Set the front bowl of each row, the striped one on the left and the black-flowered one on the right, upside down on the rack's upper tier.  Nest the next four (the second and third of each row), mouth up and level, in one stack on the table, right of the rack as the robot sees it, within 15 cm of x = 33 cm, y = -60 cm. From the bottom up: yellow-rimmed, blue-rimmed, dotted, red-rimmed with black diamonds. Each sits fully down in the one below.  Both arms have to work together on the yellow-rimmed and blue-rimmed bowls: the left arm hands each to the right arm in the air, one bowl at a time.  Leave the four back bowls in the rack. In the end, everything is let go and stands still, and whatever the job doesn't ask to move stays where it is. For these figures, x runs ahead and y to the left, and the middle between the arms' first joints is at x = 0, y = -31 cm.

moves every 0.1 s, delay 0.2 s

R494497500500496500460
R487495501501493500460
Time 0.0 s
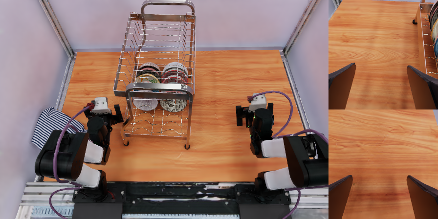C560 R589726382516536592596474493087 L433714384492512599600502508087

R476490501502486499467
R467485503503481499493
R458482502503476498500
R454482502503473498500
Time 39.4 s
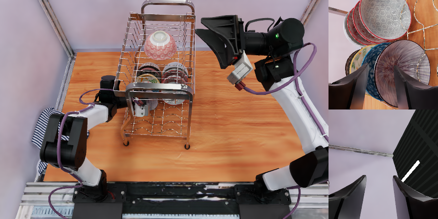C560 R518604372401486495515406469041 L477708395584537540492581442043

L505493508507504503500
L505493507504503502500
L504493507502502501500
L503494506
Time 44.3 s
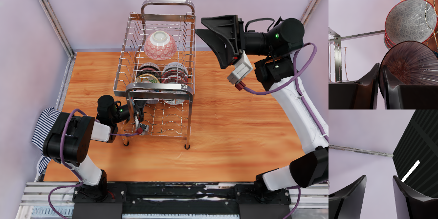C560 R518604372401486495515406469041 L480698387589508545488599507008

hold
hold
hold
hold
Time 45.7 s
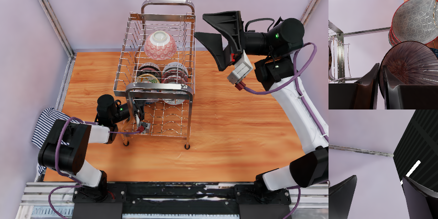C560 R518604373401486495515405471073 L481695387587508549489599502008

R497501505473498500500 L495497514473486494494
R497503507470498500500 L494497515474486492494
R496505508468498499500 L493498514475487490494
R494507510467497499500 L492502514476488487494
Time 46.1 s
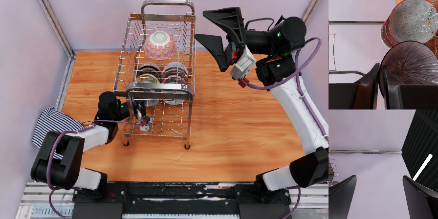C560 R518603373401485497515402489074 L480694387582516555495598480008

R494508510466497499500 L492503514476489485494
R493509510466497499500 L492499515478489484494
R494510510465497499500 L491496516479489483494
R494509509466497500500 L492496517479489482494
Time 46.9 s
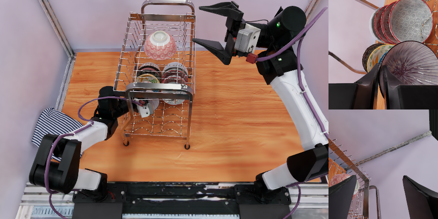C560 R517605376401485501514411543074 L476697391575521562523580445008

R494508507467496500500 L477492512486496477494
R494508507467496500500 L473489509490499474494
R494508507466497500500 L475487504493503473494
R495507506467497500500 L475484499494506474494
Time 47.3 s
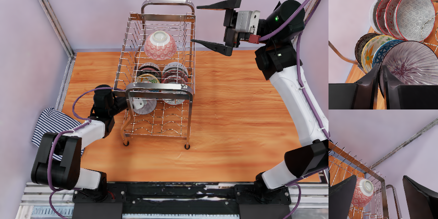C560 R516605378401485503513426566074 L470698393572519566541565436008

R495507506468497500500 L472480496494508476494
R496507504475497500500 L481480496496507482494
R496507505476498500500 L479480496497507485494
R496507504477498500500 L475485497496507488494
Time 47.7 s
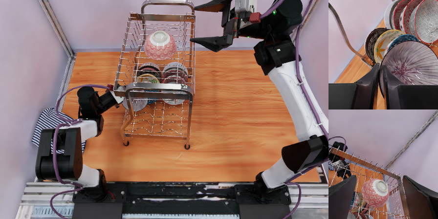C560 R515606379401486505512447584074 L459694395574505567556551435008

R496505504479498500500 L472489499495506489494
R496505504478498500500 L466482502499504495494
R496505505477497500500 L470472503505505499494
R496505505479498500500 L476470503507505502494
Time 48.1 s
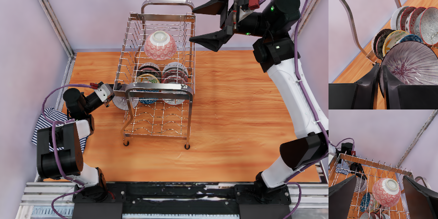C560 R514607380401486506511464593074 L450691394575499566560544433007

R496505505480498500500 L480464503509504505494
R497506504480498500500 L484460502510503507494
R497505504480498501500 L486453501511503508494
R497505504479497501500 L487449501512502509494
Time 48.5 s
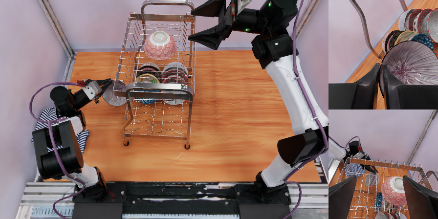C560 R514607381401487507510482598074 L443683394577495563556551435007

R497504505479498501500 L487453502511501508494
R497503505480498501500 L489456502509500508494
R497503503485498500500 L491470503505500505494
R498503503485498500500 L491468503505499505494
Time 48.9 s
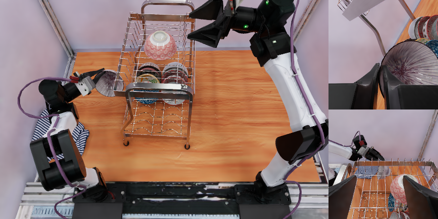C560 R513608382401488508508501600074 L440667393580493559548567443007

R498503503484498500500 L491465503506499505494
R497503504482498500500 L490458503507499506494
R497503503486498500500 L491464503506499505494
R497504504485498500500 L493463502507499506494
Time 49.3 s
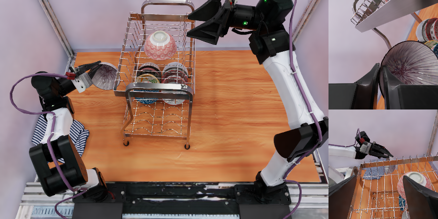C560 R512608383401488509507515599074 L440656393581493558542575449007

R498504504484498500500 L494464502506500505494
R498503504483498501500 L494458502507500506494
R498503503486498501500 L494465502506499505494
R498504503486498501500 L496465501506499505494
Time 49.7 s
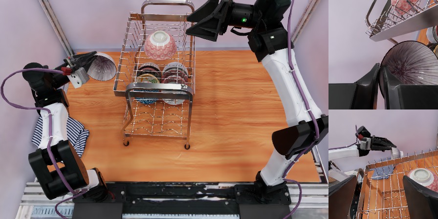C560 R512608384401489510506529595074 L439644393583493555535584458007

R498503503485498500500 L499465500506499504494
R497503505483498500500 L501458500508500505494
R498503504487498500500 L500465500506499504494
R498504504486498500500 L505466499506500504494
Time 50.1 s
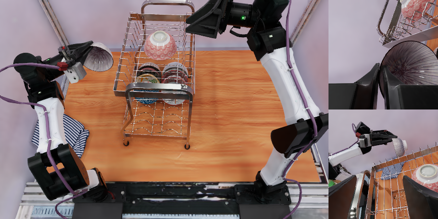C560 R511609384401490510505542590074 L440633392584493554528590467007

R498504503485498500500 L510468499506501504494
R498503504483498501500 L515463498508503504494
R498503504486498501500 L510470499506502503494
R498503504486498501500 L513473498507502503494
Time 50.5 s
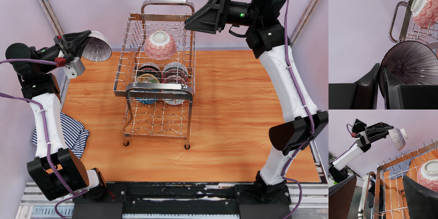C560 R511609385401491510504554584074 L443621390586493551522595477007

R498502504485498501500 L518476499506502503494
R498501504484497501500 L525472497508504503494
R498501503487498500500 L518476499507502502494
R498502503487498500500 L519483499507501501494
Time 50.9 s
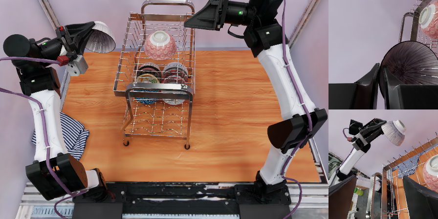C560 R510609386401492511503566575074 L449612387589492545515598487007

R499503502486498500500 L522489500506501501494
R498503503484497500500 L532487496508502501494
R498503503487498500500 L523486497507500501494
R498503503489498500500 L523487496509499501494
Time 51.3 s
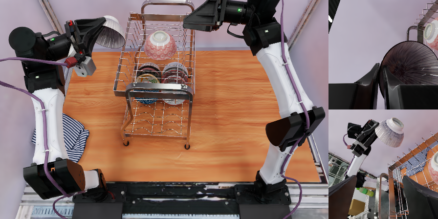C560 R510609386401493511502576565074 L459608384593492536510599495007

R499503502489498500500 L525491496509499501494
R499502502489497501500 L534495495509501501494
R499501502492498501500 L526496498507500501494
R499502502495498500500 L524498499507500501494
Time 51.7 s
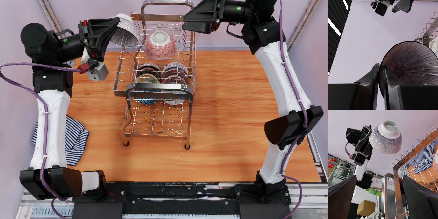C560 R509610387401494512501583555074 L470605379596491528508600505007

L522499501507499502494
L526500500507500502494
L526501499506500502494
L514499504504498501494
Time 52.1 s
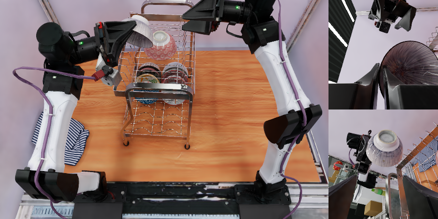C560 R509610388401494512501587550074 L480605375597491520507599513007

L510498506504497501494
L508498507503497501494
R500500498 L510498506503498501494
R501499497 L510498505502498501494
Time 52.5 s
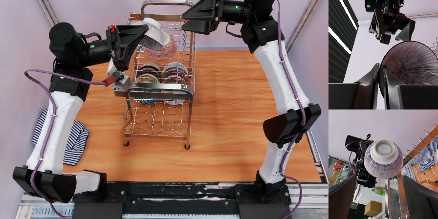C560 R509610388401495512501587549074 L487606373598491516506598518007

R501499497 L508498507502498501494
R501500498 L507498508502498501494
L507498508
L508498508502498501494
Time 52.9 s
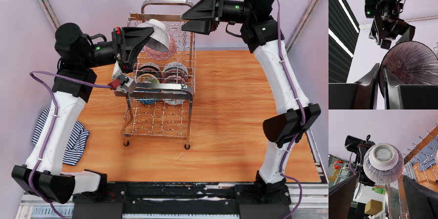C560 R509610388401495510500587549074 L490606371599492514505598520007

L506497508
L503497509
L501497510500497500494
L500497510499497500494
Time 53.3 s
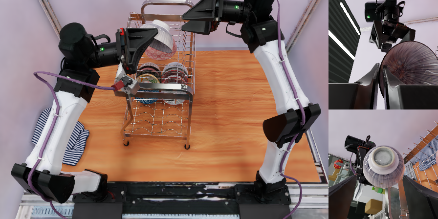C560 R509610388401495510500587549074 L493607370599492512505597522007

L500497510499497500494
L500497510499497500494
L500497509
L500499506
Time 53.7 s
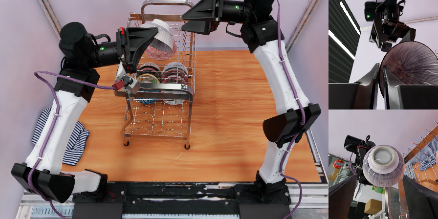C560 R509610388401495510500587550074 L493606371599492513504597523007

L500500502
hold
hold
L500499498
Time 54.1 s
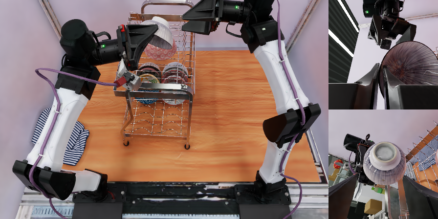C560 R509610388401495510500587550074 L493606373598493516504598522007

R500498499 L500499498
R500498499 L500498498
R500498499 L500498498
R500498499
R500498499
R500498499
R489500502
R479501505500501501500
R471501507
R467502509500501502500
R469506512
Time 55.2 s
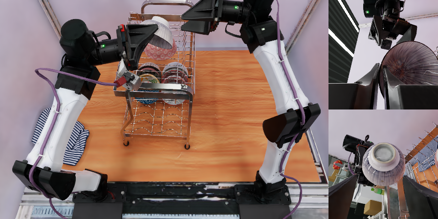C560 R507610388401494511500586550074 L493606373598493516504598522007

R474508515497503500500
R479505514498503500500
R482503510
R483504507
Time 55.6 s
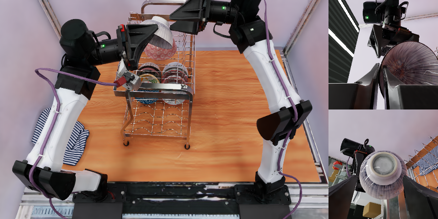C560 R500610389401493510499586551074 L493606373598493516504598522007

R483506507497501499500
R483508508496501499500
R483510508496500499500
R485510508495500498500
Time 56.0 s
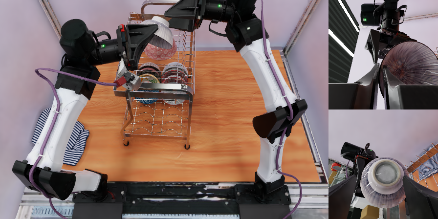C560 R497608390401492512499585553074 L493606373599493516504598522007

R488509507496500499500
R491509506496500499500
R492510504496500498500
R492510504496500498500
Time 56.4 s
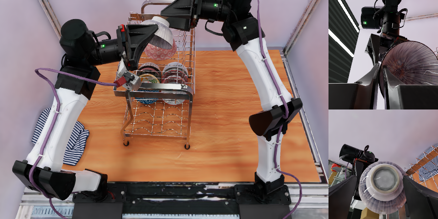C560 R495609390401491512499585553074 L493606373599493515504598522007

R492510504496500498500
R493508504496500499500
R495506504
R498503502
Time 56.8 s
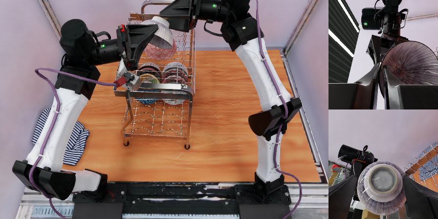C560 R494610391401493512500586551074 L493606373599493515504598522007

hold
R501497499
R501497499
R501497499
